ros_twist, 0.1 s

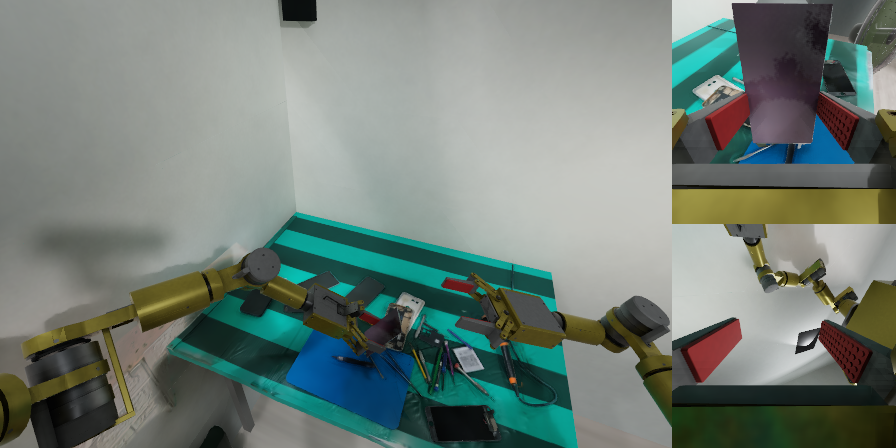R 445 -206 330, 1 96 29, -100 1 0, 81. L 530 -101 110, 0 -81 -59, -100 0 0, 68. Base. Camera 57 0 776, 81 0 -58, 0 -100 0

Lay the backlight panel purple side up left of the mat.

right_twist: {linear: {x: -0.015, y: -0.012, z: 0.000}, angular: {x: -0.12, y: 0.01, z: 0.00}}
right_gripper: {position: 0.083}
left_twist: {linear: {x: 0.092, y: 0.269, z: -0.094}, angular: {x: 0.91, y: -0.19, z: -0.24}}
left_gripper: {position: 0.062}
cmd_vel: {linear: {x: 0.000, y: 0.000}, angular: {z: -0.01}}
